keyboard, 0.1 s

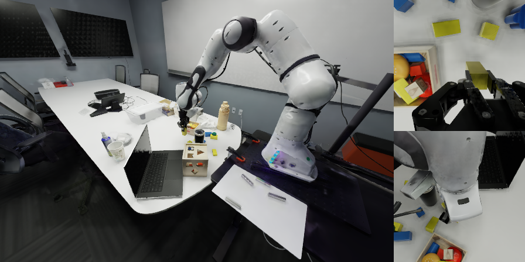R -88 521 833, 1 100 1, -49 1 -87, 29. Camera 628, 1 54 84, 100 -2 0

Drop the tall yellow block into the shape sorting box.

> d2 r15 s7 k1 q1 l1 x29
